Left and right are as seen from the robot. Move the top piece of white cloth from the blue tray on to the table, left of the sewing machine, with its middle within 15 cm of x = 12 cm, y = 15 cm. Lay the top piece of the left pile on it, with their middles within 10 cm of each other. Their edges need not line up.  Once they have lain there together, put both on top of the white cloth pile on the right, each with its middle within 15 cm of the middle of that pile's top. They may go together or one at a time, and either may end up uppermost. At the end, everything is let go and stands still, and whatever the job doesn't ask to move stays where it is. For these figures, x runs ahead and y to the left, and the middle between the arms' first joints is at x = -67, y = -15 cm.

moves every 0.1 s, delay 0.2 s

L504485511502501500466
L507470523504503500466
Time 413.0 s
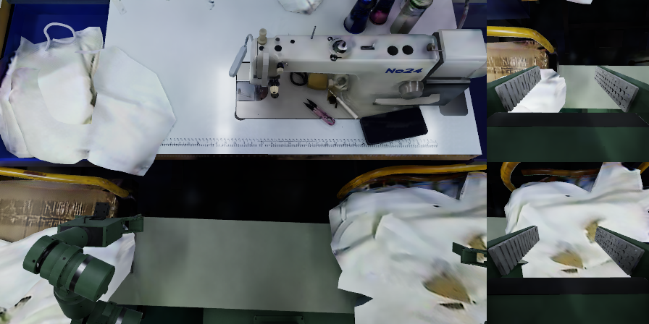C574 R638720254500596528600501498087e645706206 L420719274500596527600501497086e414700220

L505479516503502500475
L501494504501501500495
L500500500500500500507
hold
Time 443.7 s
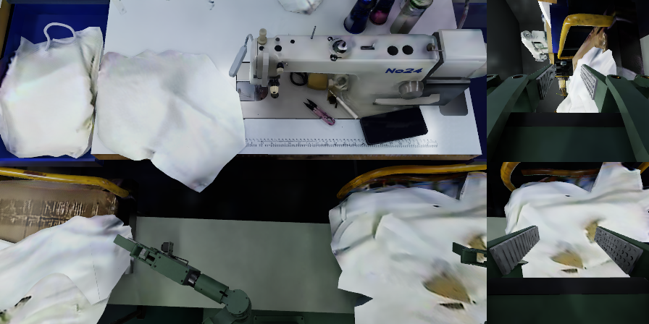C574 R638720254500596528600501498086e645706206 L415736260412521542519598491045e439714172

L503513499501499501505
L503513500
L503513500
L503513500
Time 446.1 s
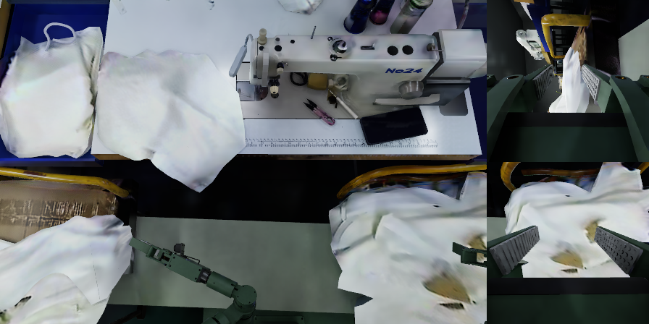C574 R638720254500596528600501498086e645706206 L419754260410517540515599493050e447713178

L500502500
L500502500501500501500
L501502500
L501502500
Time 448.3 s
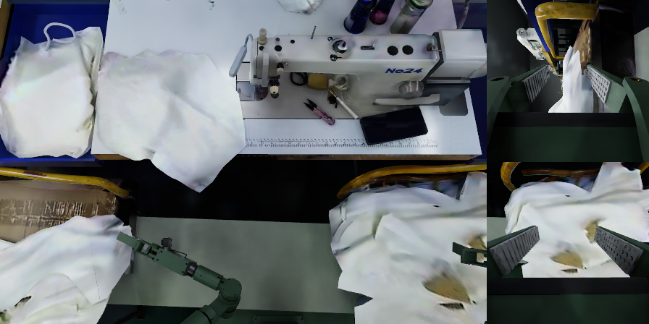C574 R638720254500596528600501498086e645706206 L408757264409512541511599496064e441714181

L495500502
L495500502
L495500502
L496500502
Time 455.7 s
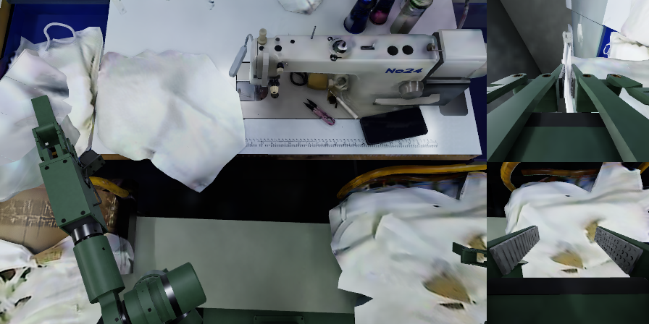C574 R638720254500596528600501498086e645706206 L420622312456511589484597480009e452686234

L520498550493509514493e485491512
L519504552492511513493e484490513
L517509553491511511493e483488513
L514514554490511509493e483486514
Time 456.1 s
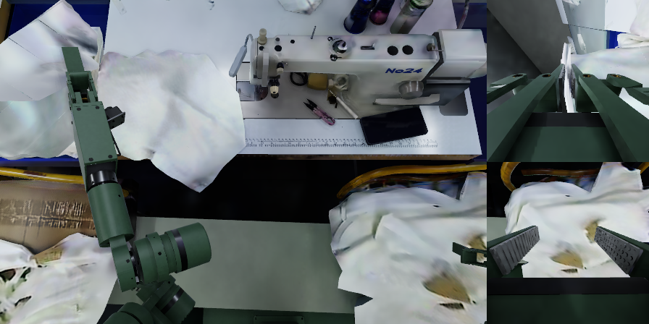C574 R638720254500596528600501498086e645706206 L429621331466512593464590475009e447683238

L511519553490512506493e482486513
L508522550491512503493e482486512
L505523547491511500493e482485511
L502523544492511497493e482484511
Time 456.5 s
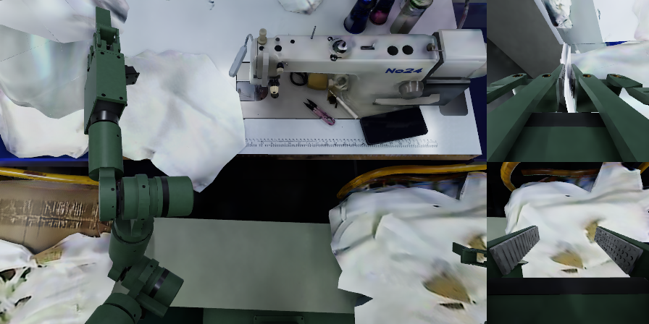C574 R638720254500596528600501498086e645706206 L435628354482523596448581471009e439677244

L500520539493512494493e482484510
L498517534494511491493e482484509
L497511530496510489493e483484508
L496506526498509488493e484484507
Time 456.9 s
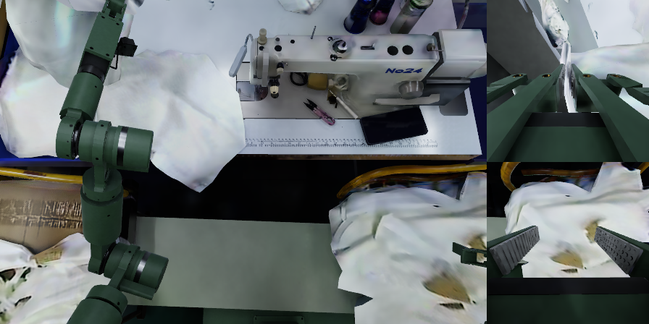C574 R638720254500596528600501498086e645706206 L437639374504535594449581471009e431670249

L496500522499508486493e485485506
L495495519500507485493e486484506
L494489516501506484493e487485505
L493486513502505485493e488486504
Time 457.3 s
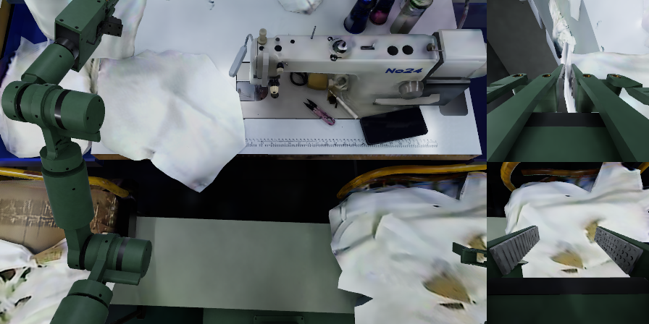C574 R638720254500596528600501498086e645706206 L436640383521535591461589475009e425664252

L492483511503504486493e489488503
L492482509503503487493e491489502
L492483506503502488493e493490502
L493486505502502490493e494493501
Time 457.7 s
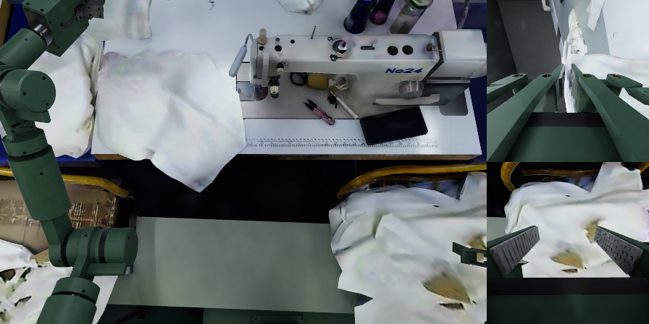C574 R638720254500596528600501498086e645706206 L433633389536524590483597481009e420658253

L495489504502501493493e495493501
L496493502501500497493e498497500
L499498500e499498500
hold
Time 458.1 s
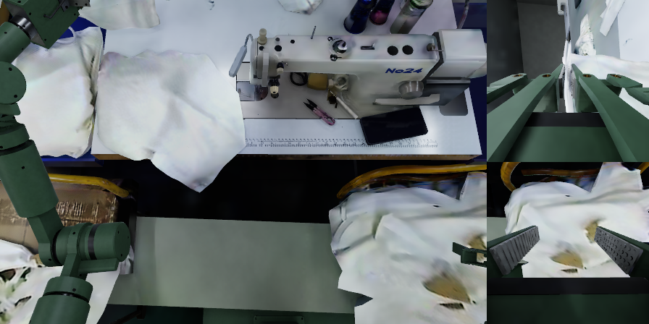C574 R638720254500596528600501498086e645706206 L431628391539518590492598483009e418656254

hold
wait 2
L500504498e499504499
L503513494499500500493e500513496
L508526487497500500493e502524492
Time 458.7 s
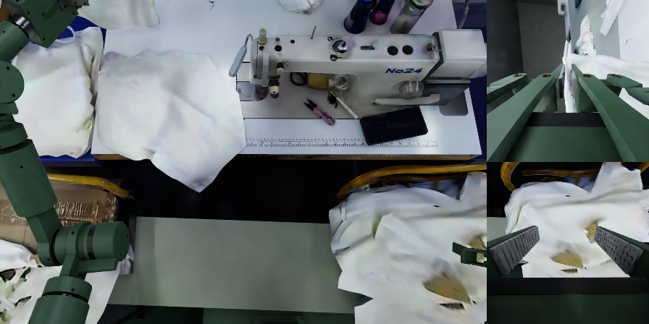C574 R638720254500596528600501498086e645706206 L431628390539518590492598483009e418657253

L512536479495499500493e503534487
L516543472494499500493e503542482
L520547465494499499493e504546476
L522548458494499498493e505547471
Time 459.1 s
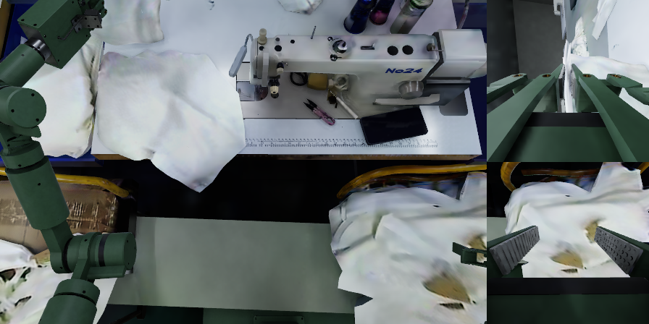C574 R638720254500596528600501498086e645706206 L436642381538524589493597477009e419670247

L523545454494500497493e505545468
L522540452494500496493e504540466
L520533453495499496493e504535467
L516526459496499496493e504529470
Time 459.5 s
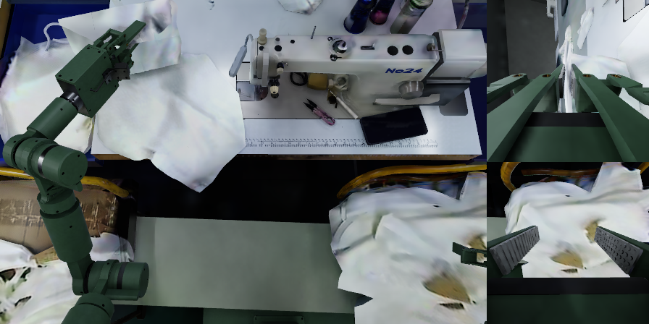C574 R638720254500596528600501498086e645706206 L445660362539530587498595469009e420688235

L512519468497500496493e503520477
L507511480498500498493e501511486
L502505493e500504495
hold
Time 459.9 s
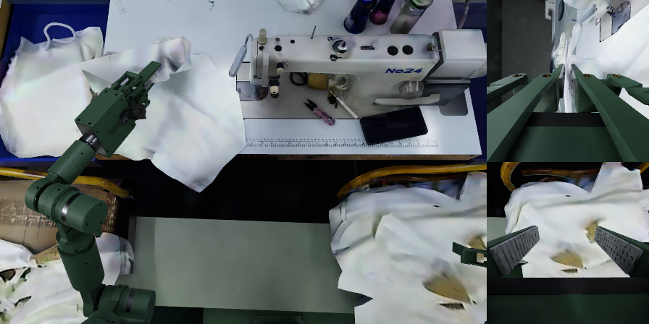C574 R638720254500596528600501498086e645706206 L450668349540532586502593464009e421697226

hold
hold
hold
L503507495499500499493e501503496
L511525483495500499493e501511484
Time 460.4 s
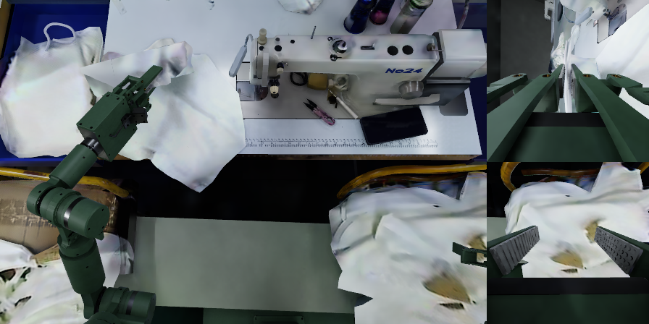C574 R638720254500596528600501498086e645706206 L450668348540532586503593464009e422699223

L520546468491499499493e501520470
L525558454489499497493e502525457
L528561443487499495493e503526449
L528556439487498493493e504522446
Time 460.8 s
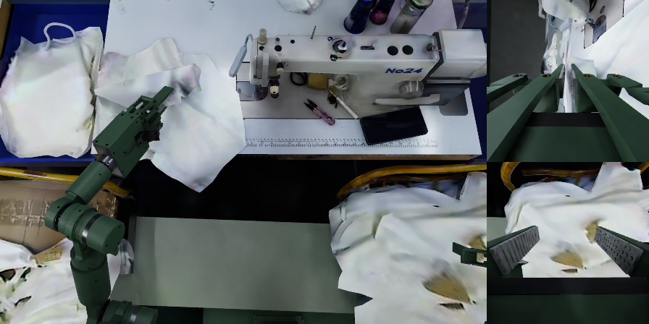C574 R638720254500596528600501498086e645706206 L457685335540541582506588454009e422705212

L524548441487497491492e503517448
L517534451490498493493e502511459
L510519470493499496493e502505476
L504507488497500499493e501502492
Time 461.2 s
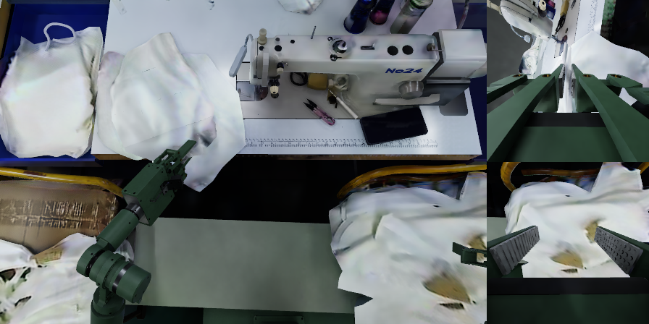C574 R638720254500596528600501498086e645706206 L466703314542549577515579441009e423712195

L501501498
hold
hold
hold
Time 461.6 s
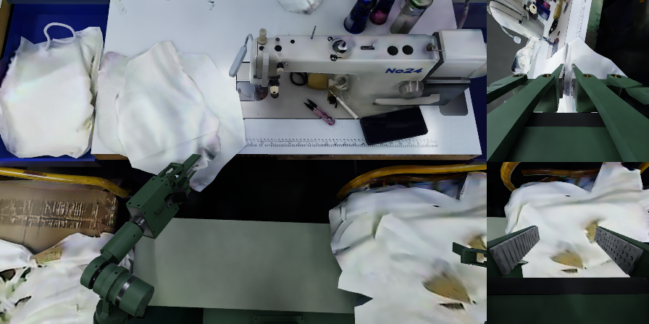C574 R638720254500596528600501498086e645706206 L468706308542551575517576438009e423714190

hold
L500500500500500500531
L500500500500500500531
L500500500500500500527
L500500500500500500508
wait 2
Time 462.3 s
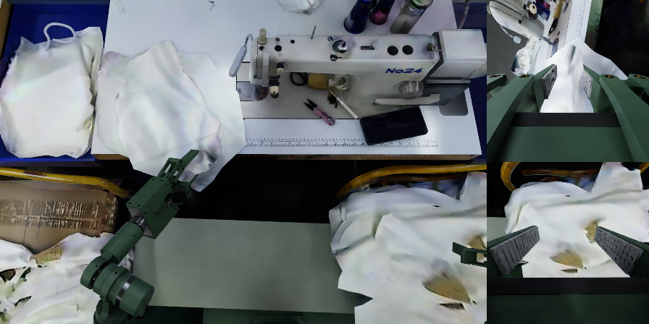C574 R638720254500596528600501498086e645706206 L468706308542551575517576438038e423714190

hold
L491489484496500502500
L482478468491500505500
L482461479494499504500
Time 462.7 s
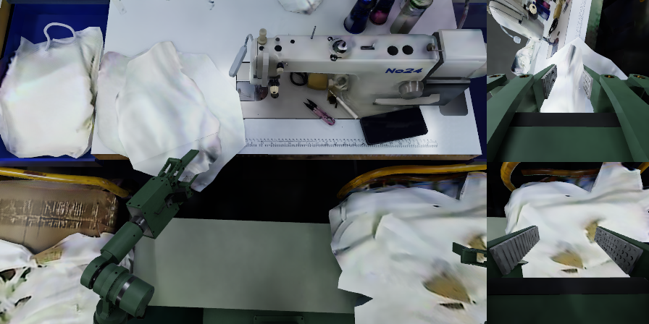C574 R638720254500596528600501498086e645706206 L467705307542553574516575436038e426712192

L485451493497499502500
L489446506500498497500
L483447518503498496500
L472455524505496498500
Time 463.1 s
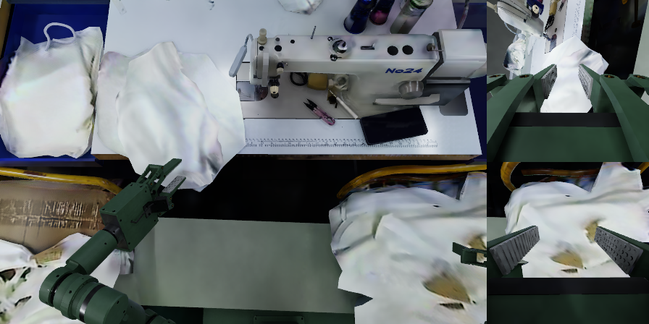C574 R638720254500596528600501498086e645706206 L459687300538561569514570430038e445702215

L467460526506494498500
L465464526506494497500e490478526
L464465527506494497500e491479523
L466466526506494497500
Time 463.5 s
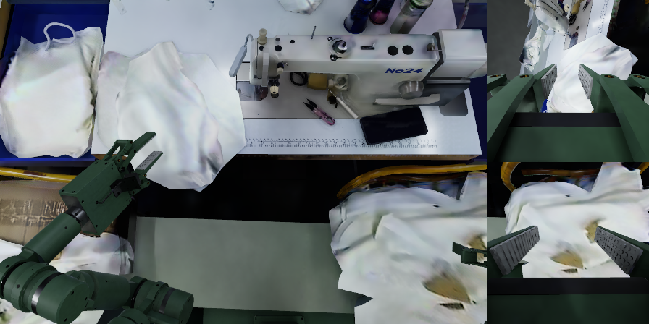C574 R638720254500596528600501498086e645706206 L447672309536556575520574436038e443692230

L466467525506494497500
L481482514504497499500
L496495503
hold
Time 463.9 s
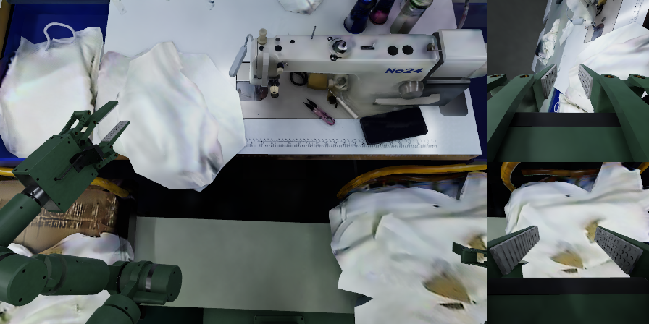C574 R638720254500596528600501498086e645706206 L434659320531548582528578444038e438684238

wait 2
R499500501e500500500
R498500502500501501500e500500500
R495500504501502502500e500500500
R492500507501502502500e499500501
R489500509501503503500e499499502
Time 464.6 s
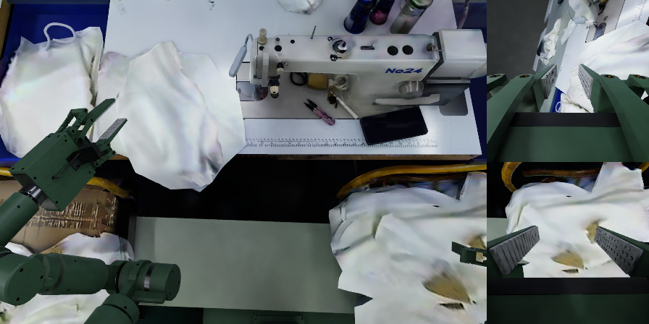C574 R637720255499596529600502496086e645706206 L433658320531547582528578445038e437684238

R486500511502504504500e499499502
R484500513502505504500e499499502
R482501514501505505500e498499503
R479501515501506506500e498499503
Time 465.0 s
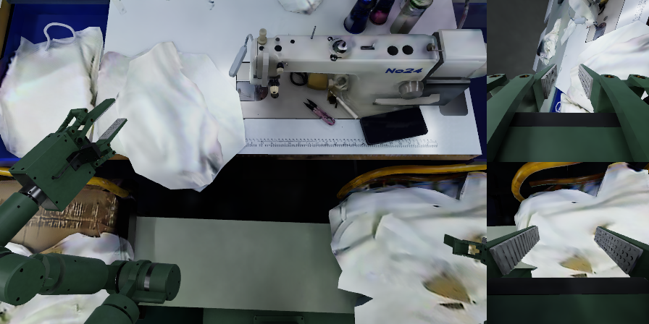C574 R632720260496595531599507491086e645706206 L433658320531547582528578445038e437684238

R476500515501507507500e498499503
R473500516501507508500e498499503
R470500517501508509500e498499503
R468501516500508510500e498499503
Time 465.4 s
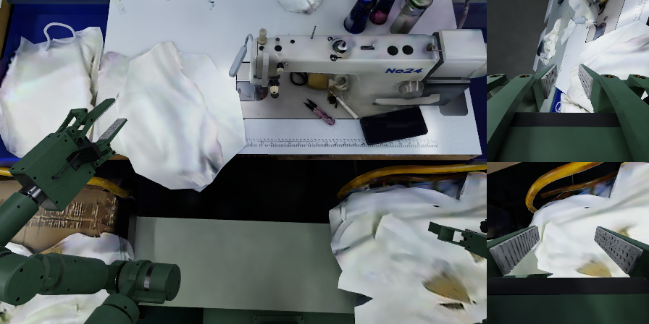C574 R623720266489594533597517482086e644705208 L433658320531547582528578445038e437684238

R466501516500508511500e498499503
R464501515499509511500e497499503
R461501514498510512500e497498505
R459500514497511513500e497498505
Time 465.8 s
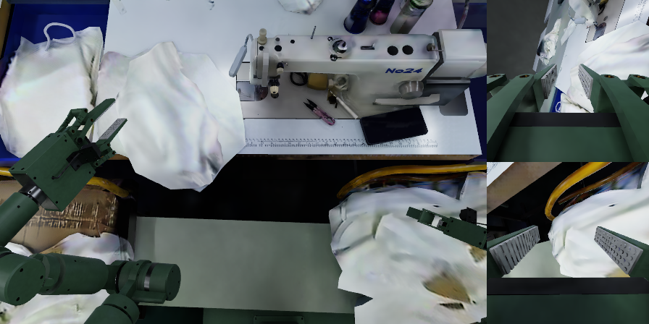C574 R606720275478591536588534467086e643704209 L433658320531547582528578445038e437684238

R458501512496511513500e497498505
R456500511495511514500e497498504
R454500509494511515500e496498504
R453500507493512515500e496498504
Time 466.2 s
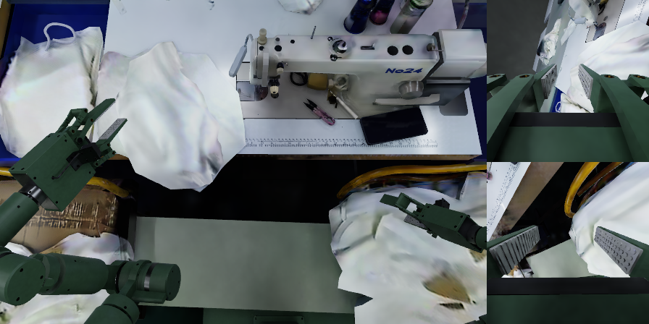C574 R587720281465587536572549451086e642704211 L433658320531547582528578445038e437684238

R453501506492512515500e497498504
R453500504491512515500e497498504
R454500502489513516500e496498505
R453500501488513516500e496498504
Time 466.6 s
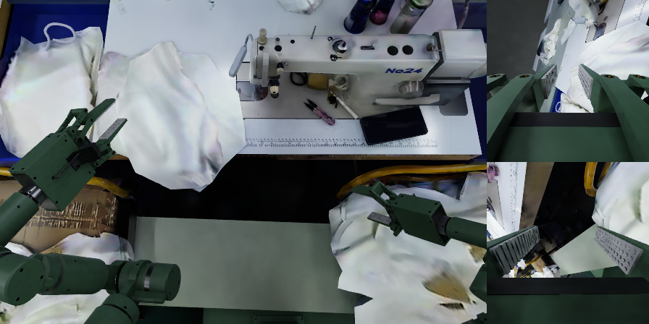C574 R569720283453582534551556435086e641703212 L433658320531547582528578445038e437684238

R454500500486513516500e496497505
R455499499485513516500e496497505
R456499498485513515500e495497505
R457499497484513515500e495497505
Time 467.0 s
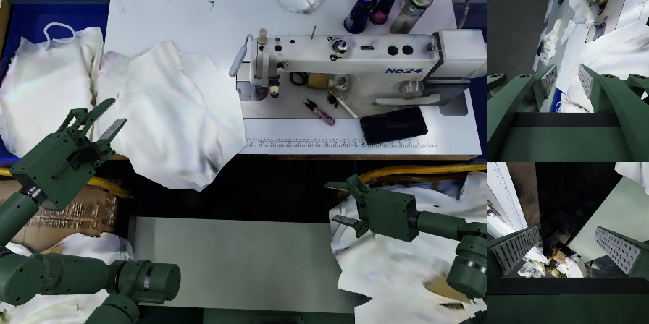C574 R549720284440574530521551416086e639702214 L433658320531547582528578445038e437684238

R458498497482513515500e495497505
R460498497481513514500e495497505
R462499497481513514500e496497504
R464499497481513514500e497498503
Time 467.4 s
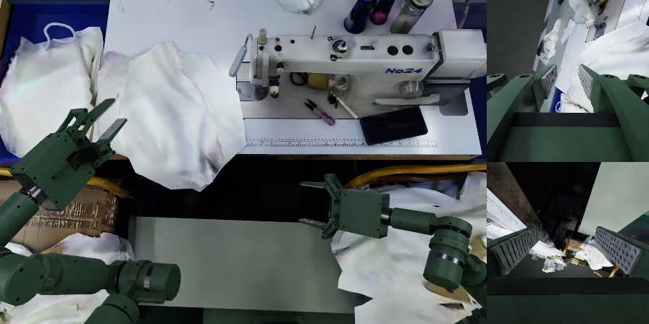C574 R528718283428565525489524404086e637701217 L433658320531547582528578445038e437684238

R467499497480513513500e496498503
R468499498479512513500e496498504
R470499499479512513500e496497504
R473499499479512512500e497498503
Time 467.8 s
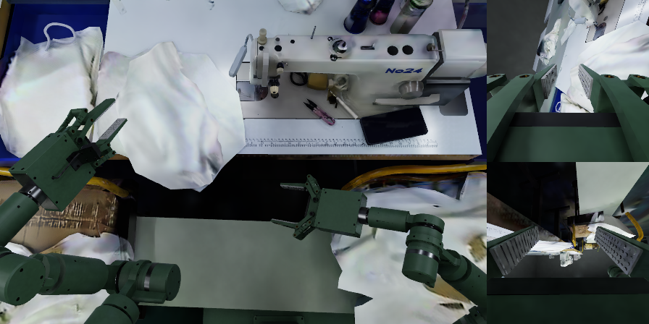C574 R515718283420557522470494405086e635700218 L433658320531547582528578445038e437684238

R475499500479512511500e496498504
R476499501479511511500e496498504
R478499502480510511500e497498503
R481500503480511510500e497498503
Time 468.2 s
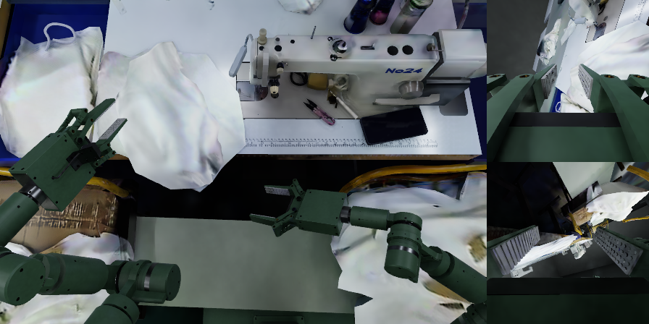C574 R503717283414547520457458420086e634699220 L433658320531547582528578445038e437684238

R483500503481510510500e497498502
R485500504482509510500e497498502
R487501505482509509500e497498503
R488501506483509508500e496498503
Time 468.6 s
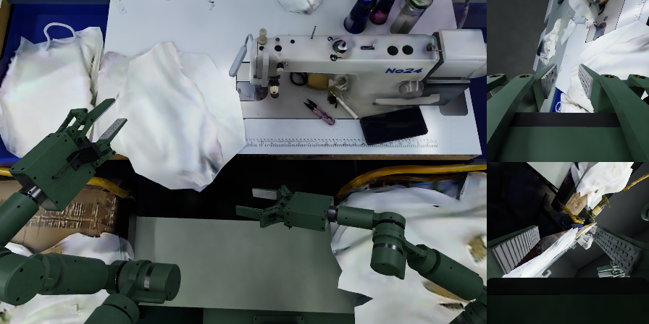C574 R495717284410539521456430444086e632698221 L433658320531547582528578445038e437684238

R489501506484508508500e496498503
R491501506485507508500e497498502
R492501506485507507500e497498502
R493501506487506507500e497498502
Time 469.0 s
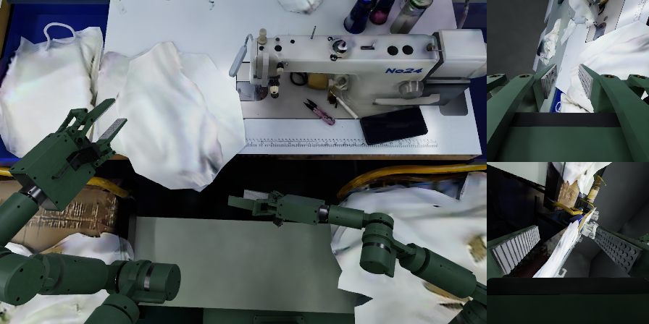C574 R490717287409533524461413470086e631697222 L433658320531547582528578445038e437684238

R495501506489506506500e498499502
R496502506489505505500e498499501
R496502505491504505500e498499502
R497500505492504505500e499499501
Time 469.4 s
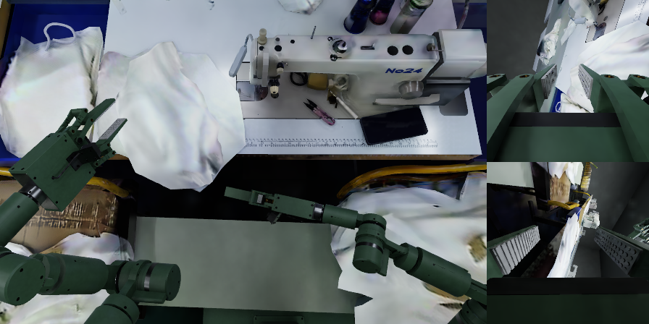C574 R487717290408528527469405492086e630697223 L433658320531547582528578445038e437684238

R498501504493503503500e499499501
R499501504495503502500e499499501
R499500502497502502500e500500500
R500501501e500500500
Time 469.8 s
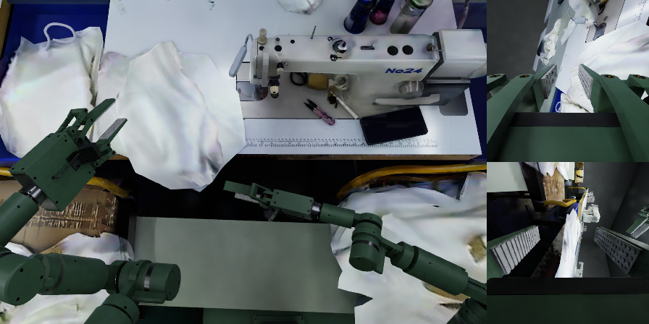C574 R486717292408525529475403504086e629696223 L433658320531547582528578445038e437684238

Re500500500
hold
hold
hold
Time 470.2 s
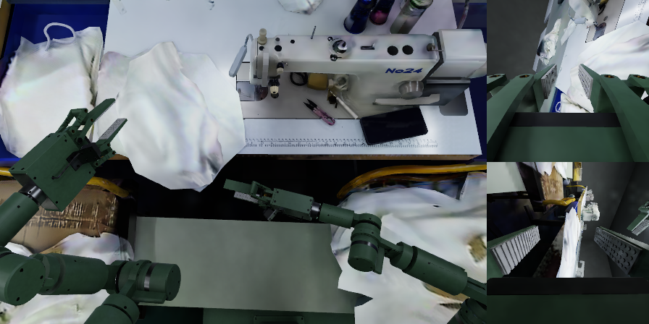C574 R486717292408525529476403507086e628696224 L433658320531547582528578445038e437684238

hold
R494501502499500500492
R488502503499500500492
R487502504500500501494
R491502503
R491502503500500500495
R488502504500500500495
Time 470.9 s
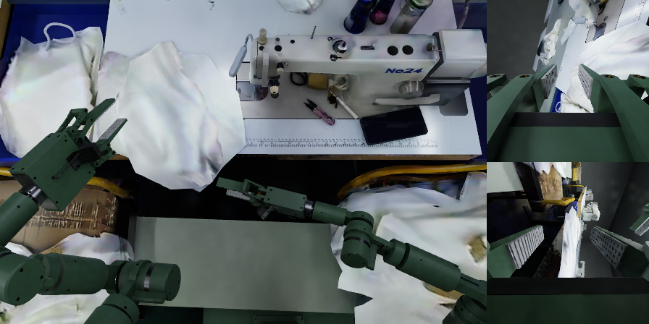C574 R482718294408524529477403507077e625694226 L433658320531547582528578445038e437684238

R487502504500500500495
R490501503
R490501503501500500494
R489502503501500500494
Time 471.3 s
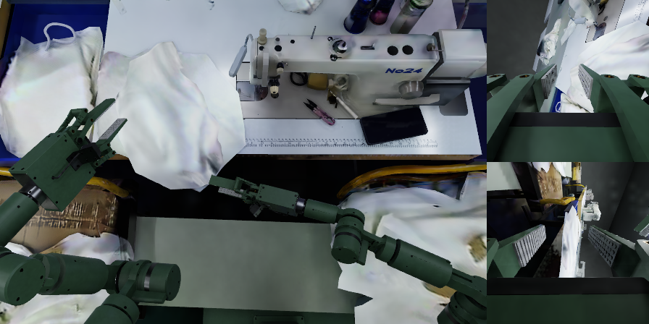C574 R477719295408524529477403508071e621692228 L433658320531547582528578445038e437684238

R488502503500500501495
R489501503
R491501503499500500494
R492501503500500500494
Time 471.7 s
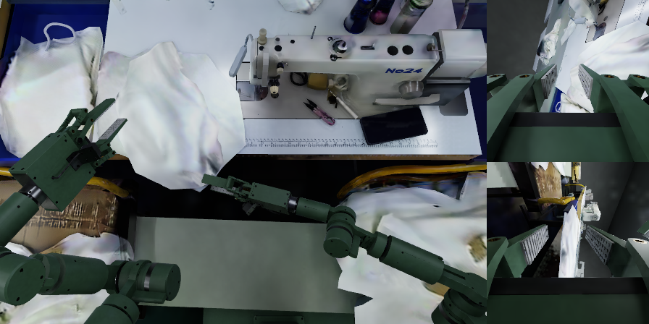C574 R472720297407523530478403507064e615689229 L433658320531547582528578445038e437684238

R492501503500500500495
R493501502
R494500502
R495501502
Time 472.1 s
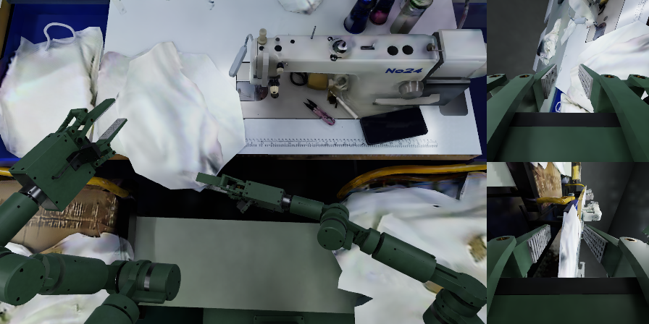C574 R469721298407524530477403507056e611688229 L433658320531547582528578445038e437684238

R495501501
R495500501500500501495
R496500501500500501495
R496500501
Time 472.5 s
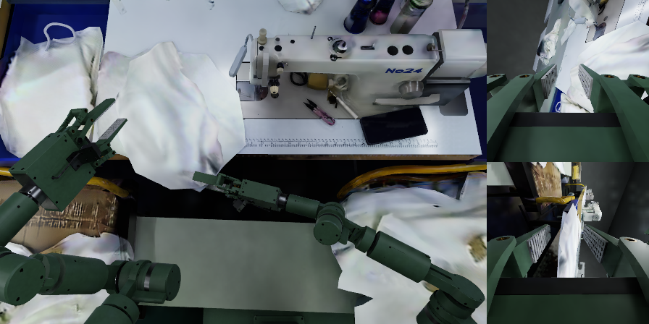C574 R467721299407524530477403507056e608688228 L433658320531547582528578445038e437684238

R496501501
R497500501
R498500501
R498500501
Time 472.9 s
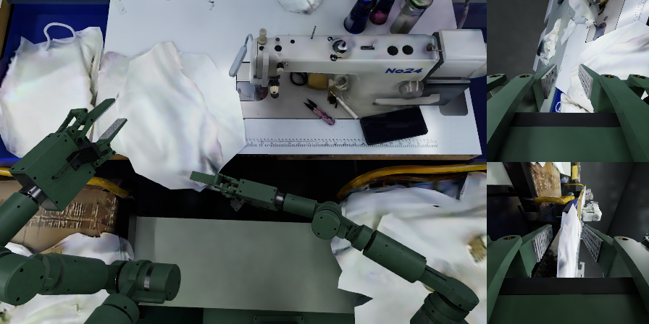C574 R466722299407523530478403507051e605688227 L433658320531547582528578445038e437684238

R497500501
R497500501
R498500501
R498500501
